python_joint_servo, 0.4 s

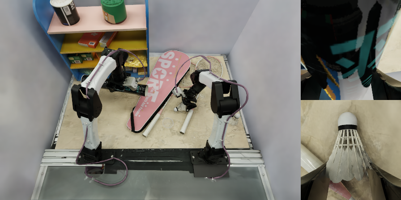R joints 7 118 81 -68 -32 -100, 309 -202 25, -29 50 -81, 95 26 -18, 55. L joints -20 116 111 -86 -1 86, 370 219 154, -2 1 -100, -97 25 2, 66. Camera -166 10 954, 49 0 -87, 1 -100 0
right.servo_j([0.121, 2.065, 1.417, -1.190, -0.552, -1.746])
right.gripper.move(0.055)
left.servo_j([-0.342, 2.025, 1.943, -1.507, -0.010, 1.500])
left.gripper.move(0.066)

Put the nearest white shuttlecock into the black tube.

right.servo_j([0.121, 2.054, 1.457, -1.239, -0.560, -1.748])
right.gripper.move(0.049)
left.gripper.move(0.025)
